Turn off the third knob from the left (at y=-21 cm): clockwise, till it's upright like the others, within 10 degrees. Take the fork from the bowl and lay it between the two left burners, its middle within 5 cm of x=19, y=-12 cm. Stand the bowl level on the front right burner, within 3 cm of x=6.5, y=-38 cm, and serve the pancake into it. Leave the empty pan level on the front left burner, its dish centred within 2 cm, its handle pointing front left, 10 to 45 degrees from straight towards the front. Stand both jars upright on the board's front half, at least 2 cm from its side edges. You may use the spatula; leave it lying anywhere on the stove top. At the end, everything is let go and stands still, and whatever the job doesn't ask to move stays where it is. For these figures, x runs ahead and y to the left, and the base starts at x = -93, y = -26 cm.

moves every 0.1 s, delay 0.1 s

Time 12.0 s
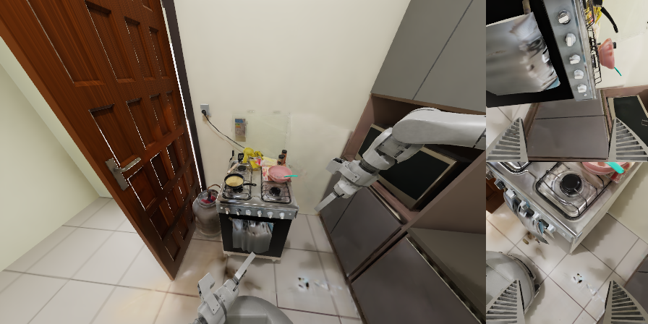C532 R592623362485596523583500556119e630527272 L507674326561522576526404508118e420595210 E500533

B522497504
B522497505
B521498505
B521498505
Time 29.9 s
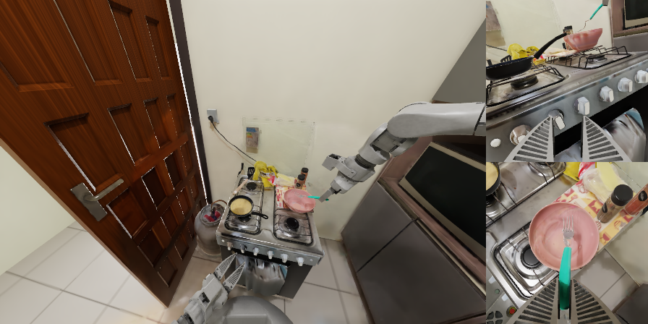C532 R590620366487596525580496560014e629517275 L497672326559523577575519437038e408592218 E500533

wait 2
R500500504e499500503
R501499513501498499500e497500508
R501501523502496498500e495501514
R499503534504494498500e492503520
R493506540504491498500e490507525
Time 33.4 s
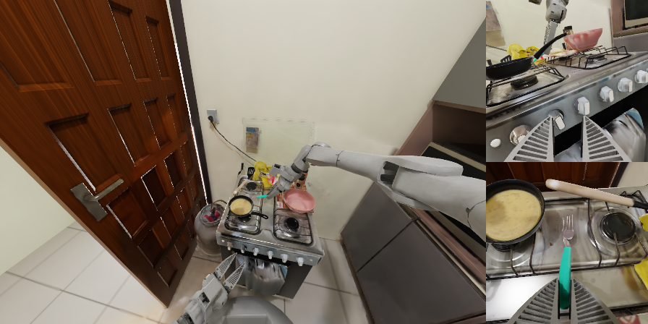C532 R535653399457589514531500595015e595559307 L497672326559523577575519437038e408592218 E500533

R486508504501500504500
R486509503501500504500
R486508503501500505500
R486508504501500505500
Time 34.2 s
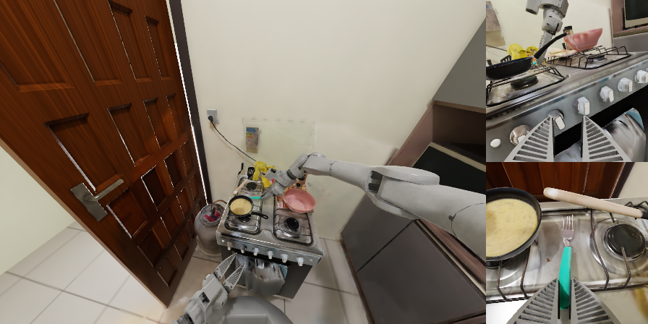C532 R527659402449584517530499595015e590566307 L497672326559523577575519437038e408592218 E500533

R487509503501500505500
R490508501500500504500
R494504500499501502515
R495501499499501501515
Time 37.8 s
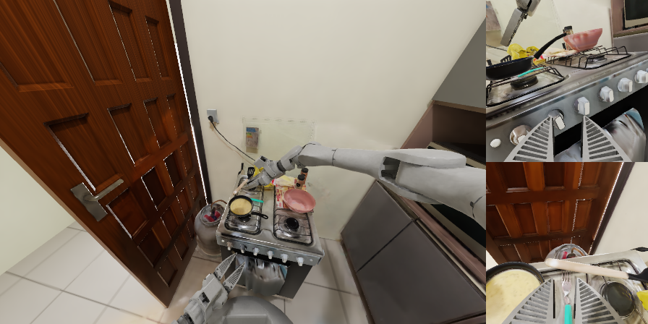C532 R504636406440573531541495591028e598553308 L497672326559523577575519437038e408592218 E500533

R491488478499509499500e516472499
R500496471497510497500e516472497
R509501465495510495500e515473496
R516506459494509494500e515474494
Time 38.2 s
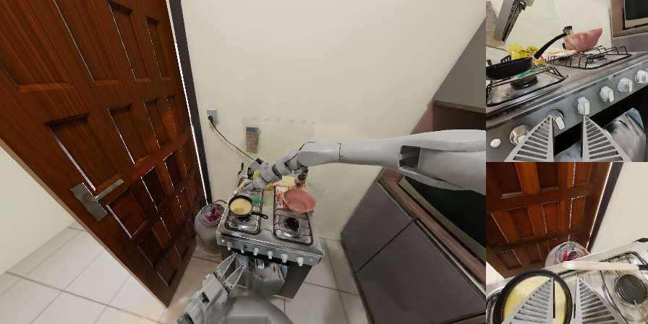C532 R502634392447577536555499583028e605542307 L497672326559523577575519437038e408592218 E500533

R523510456494509492500e514477493
R526510456494508492500e512479493
R526510457494507492500e511482493
R524507464495506493500e508486494
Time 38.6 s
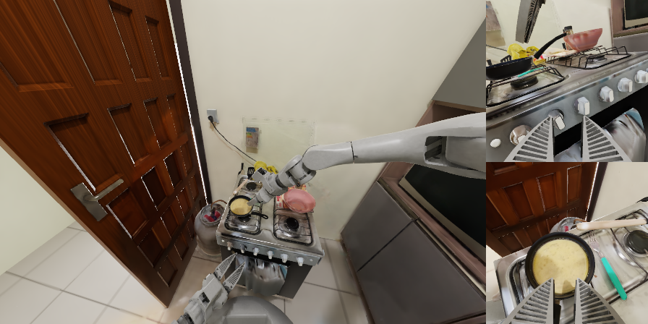C532 R511639375459585533564500577028e610534305 L497672326559523577575519437038e408592218 E500533

R519505472496504494500e506490496
R513503484497502496500e503494498
R506502494e501497499
R503502499
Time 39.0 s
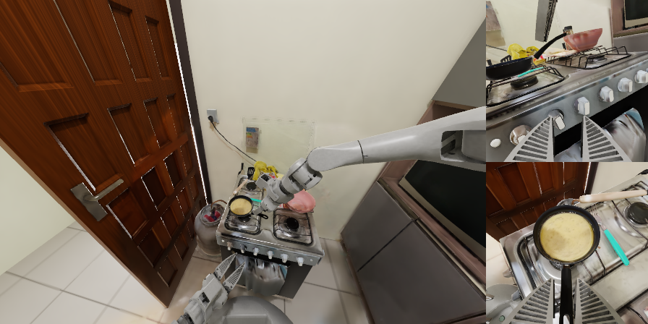C532 R517641365467589530568500574028e612530303 L497672326559523577575519437038e408592218 E500533

R502502500
R501502500
R501502500
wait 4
R498505502501500500511
R496510504501500500511
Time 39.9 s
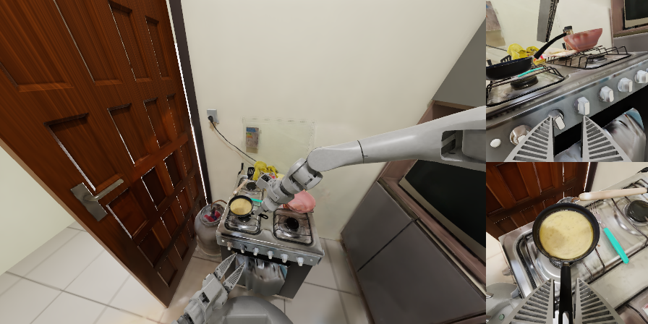C532 R518642365467589531568500573033e611531304 L497672326559523577575519437038e408592218 E500533

R495512505500499500506
R495512505
R495511505
R495510504
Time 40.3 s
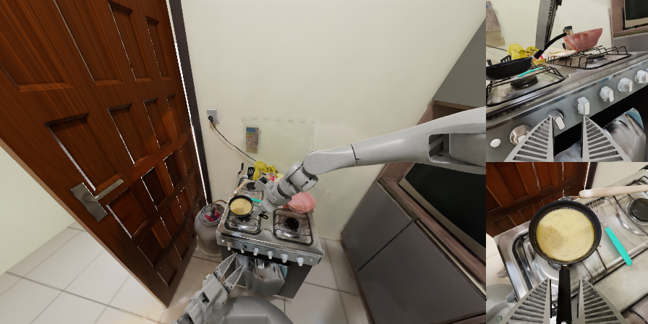C532 R516646367468590530568500574038e609532305 L497672326559523577575519437038e408592218 E500533

R495508503
R495507503
R495507504
R495506504
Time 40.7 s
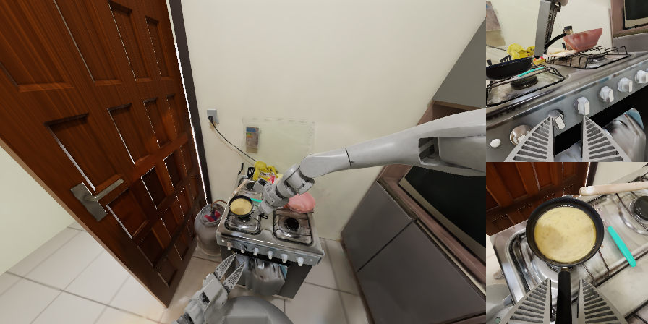C532 R515650368468590530568500574038e608534306 L497672326559523577575519437038e408592218 E500533

R495505503
R496504503
R496504503
R496503503
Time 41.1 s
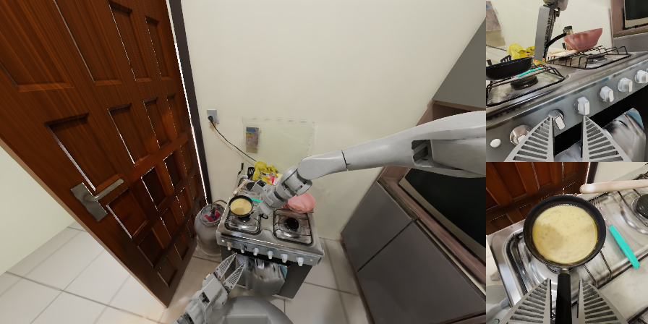C532 R515652368468590530568500574038e606535307 L497672326559523577575519437038e408592218 E500533

R496502502
R496502503
R496501503501500500462
R497499502501500500462
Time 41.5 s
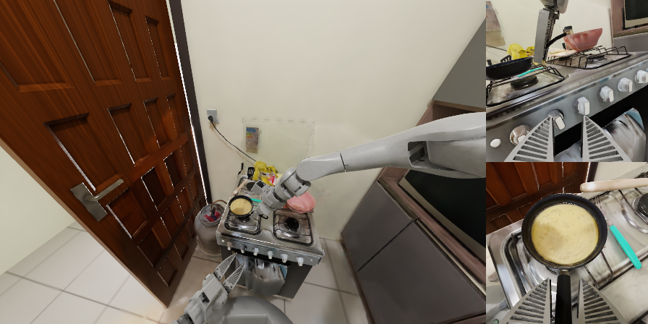C532 R514653369468590530568499574031e606536308 L497672326559523577575519437038e408592218 E500533

R497499501501500501477
R497499500501500501477
R497499501501499501477
R498493502
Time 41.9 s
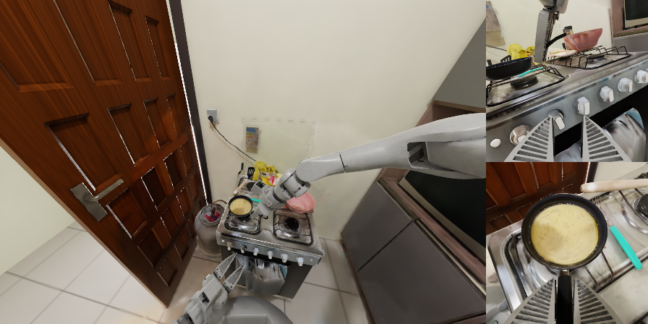C532 R514653369468589531567499574023e606536307 L497672326559523577575519437038e408592218 E500533

R499487501
R500487501
R501493501
R501498501
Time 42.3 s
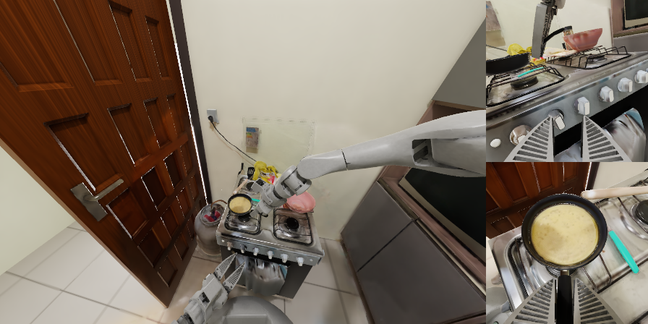C532 R513650369467589531567499574023e606535307 L497672326559523577575519437038e408592218 E500533

hold
hold
R499498494500507500490
R497498489500513500490
R494499488499511500490
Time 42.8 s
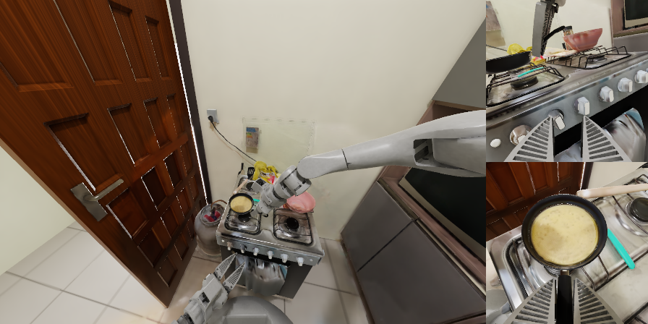C532 R514649367471589534574498567023e606536307 L497672326559523577575519437038e408592218 E500533

R493500488499511501490
R492499488500513501490
R493500489500510501490
R492501489500511501490
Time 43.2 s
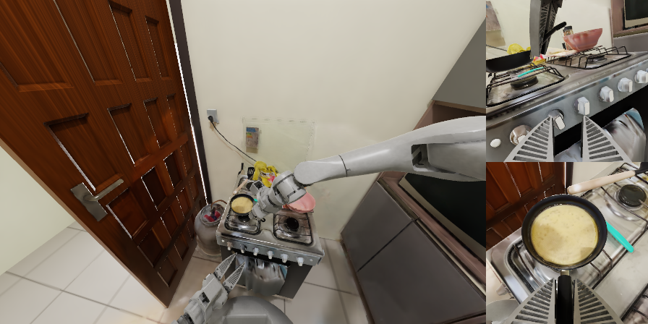C532 R512648364476589538583499556023e606538307 L497672326559523577575519437038e408592218 E500533

R491501488500515500490
R491501489500510500490
R491502488500510501490e487498509
R491502488500515501490e481497513
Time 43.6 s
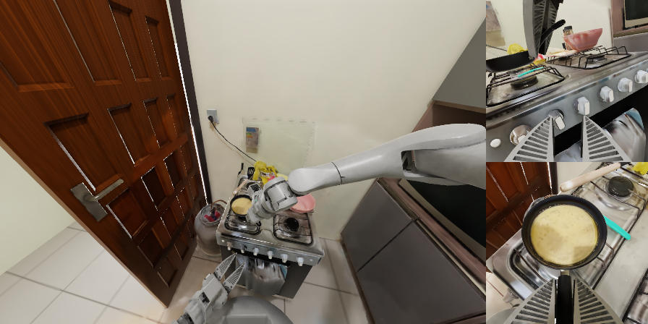C532 R510649360483589541592499540023e602542309 L497672326559523577575519437038e408592218 E500533

R491498495501510501490
R490500494500511501490
R492505490499515500490e465484520
R492504492500509500490e469478518
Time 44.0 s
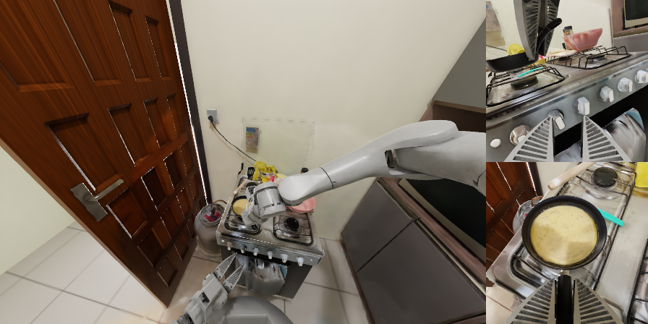C532 R508651354493590542598499518023e594540314 L497672326559523577575519437038e408592218 E500533

R489497503503506500490
R492502500501508500490
R495506498500505500490
R498505500
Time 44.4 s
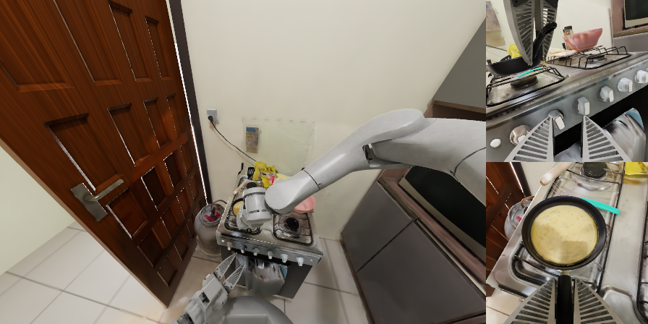C532 R505651355496589545599499511023e585536318 L497672326559523577575519437038e408592218 E500533

R501504499500500500519e492488504
R501502500500500500519e493487504
R499497503501500500517
hold
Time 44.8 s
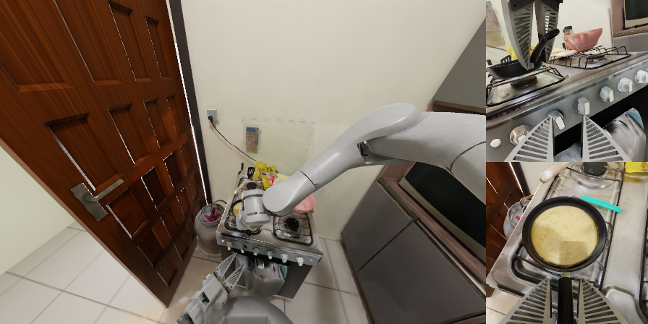C532 R505652355496589545599499510040e582534319 L497672326559523577575519437038e408592218 E500533

hold
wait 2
R501495497
R501490494
R502486494e494476503
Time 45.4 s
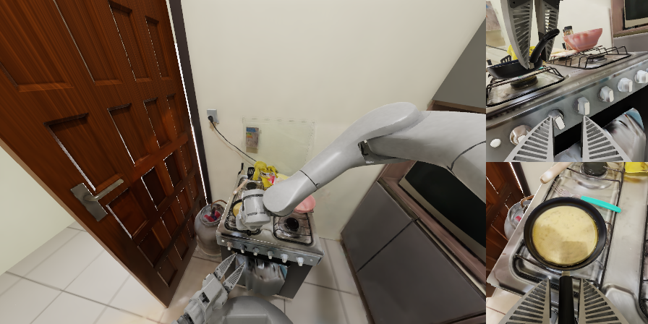C532 R505651353496589545599499510040e582532319 L497672326559523577575519437038e408592218 E500533

R501485495e491471503
R499482499
R500485497
R501488496e492476501
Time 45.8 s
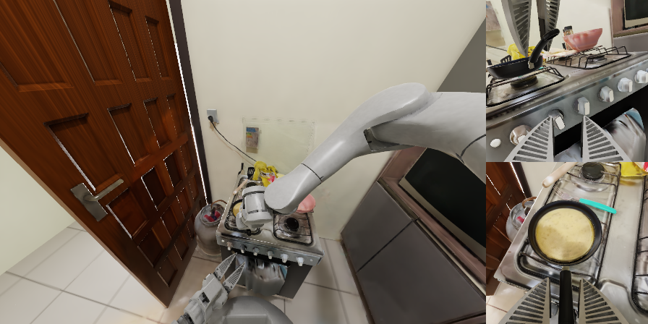C532 R505646351496589545599499510040e580525320 L497672326559523577575519437038e408592218 E500533

R500492499e491480501
R499494504
hold
hold
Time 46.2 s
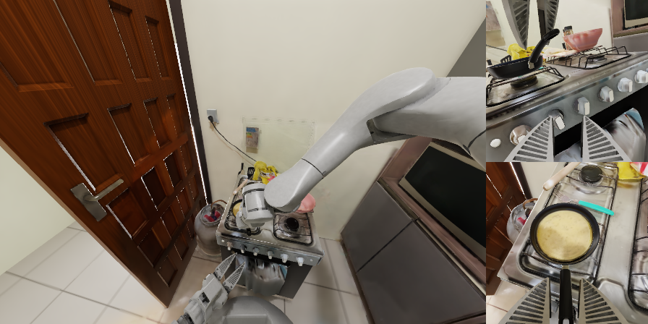C532 R505643350496589545600499510040e579520320 L497672326559523577575519437038e408592218 E500533

hold
R500500502e501500500
R500499507500500501500e505500499
R499497515e510501498
R500495524500499503500e515502496
R502494531500499504500e520502494
